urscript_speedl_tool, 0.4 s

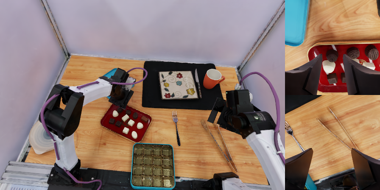R 353 656 316, 27 80 53, 90 -2 -44, 84. L -91 808 486, 18 92 33, 88 -1 -47, 45. Camera 847, 2 83 56, 100 -3 0

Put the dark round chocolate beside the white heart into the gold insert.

speedl(in_tool([0.000, 0.000, 0.000, 0.00, 0.00, 0.00]), a=5) # right
rq_move(0) # right
speedl(in_tool([-0.022, 0.001, 0.015, 0.00, -0.06, 0.00]), a=5) # left
rq_move(123) # left
